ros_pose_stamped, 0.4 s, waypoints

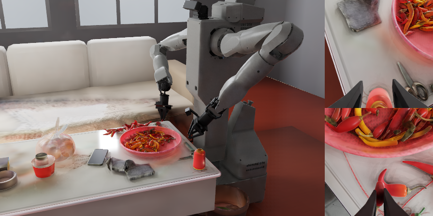R 278 -114 84, 20 34 -92, 78 -62 -6, 9. L 309 368 183, 57 -28 -77, -42 -91 1, 38. Camera 969 1758 886, -32 -88 -34, -94 34 0
right_pose: {position: {x: 0.2782, y: -0.1139, z: 0.0835}, orientation: {x: -0.884, y: -0.423, z: -0.165, w: 0.111}}
right_gripper: {position: 0.0091}
left_pose: {position: {x: 0.3093, y: 0.3677, z: 0.1830}, orientation: {x: 0.919, y: -0.203, z: 0.328, w: 0.077}}
left_gripper: {position: 0.0375}

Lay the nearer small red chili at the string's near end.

right_pose: {position: {x: 0.2587, y: -0.1563, z: 0.0577}, orientation: {x: -0.892, y: -0.410, z: -0.156, w: 0.109}}
right_gripper: {position: 0.0068}
left_pose: {position: {x: 0.3094, y: 0.3678, z: 0.1833}, orientation: {x: 0.917, y: -0.209, z: 0.330, w: 0.079}}
left_gripper: {position: 0.0382}
